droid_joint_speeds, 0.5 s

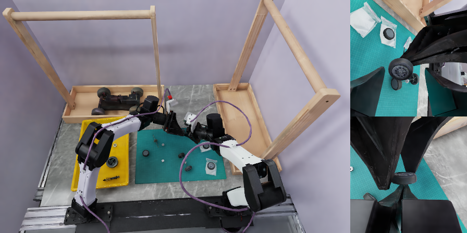R joints 13 78 38 5 -39 -31, 322 -131 122, 47 77 -44, 88 -47 12, 1. L joints -35 124 87 4 60 -21, 333 -106 133, -14 -95 -28, -66 -12 74, 65. Camera -156 -49 972, 57 -3 -82, -5 -100 1

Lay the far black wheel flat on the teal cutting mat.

[0.00, 0.00, 0.00, -0.01, 0.00, 0.00, 1.00, 0.00, 0.00, 0.00, 0.00, 0.01, 0.01, 0.74]
